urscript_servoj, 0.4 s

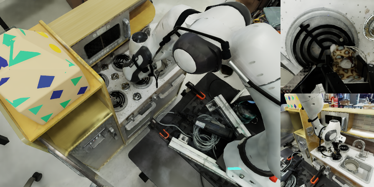R joints 2 61 -4 -98 9 165 26, 647 -19 34, 10 1 -99, 55 83 6, 43. Camera 191 364 976, 33 -30 -89, -68 -74 0
servoj([0.0384, 1.0587, -0.0618, -1.7137, 0.1601, 2.8802, 0.4498])
rq_move(125)

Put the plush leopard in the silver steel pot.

servoj([0.0376, 1.0579, -0.0606, -1.7191, 0.1597, 2.8913, 0.4598])
rq_move(255)
